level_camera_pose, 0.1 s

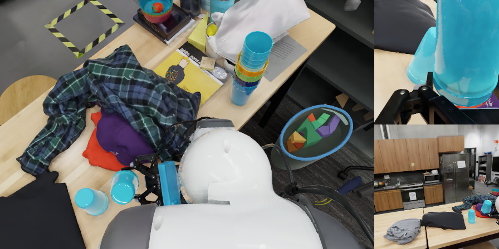R -167 785 161, -95 31 -1, -14 -41 90, 73. Camera 909, 0 92 39, 100 0 0
R458696290405531499486459590073

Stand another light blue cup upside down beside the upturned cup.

R454704285407535497487476596033
